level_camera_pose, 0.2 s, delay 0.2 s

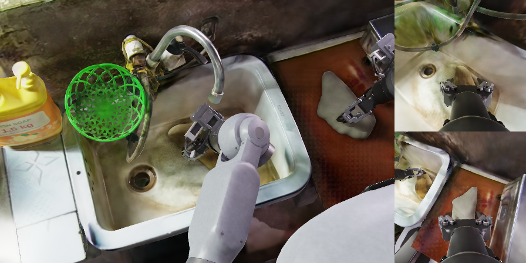R 355 946 491, -19 96 21, 73 0 68, 90. L -7 1057 473, -33 85 41, 62 -14 77, 90. Camera 1101, 0 91 42, 100 0 0
R589736373481596521573500568090 L498764368467585541562486577090

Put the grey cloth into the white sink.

R590739372480596522573499568090 L498767368467585540561486578090
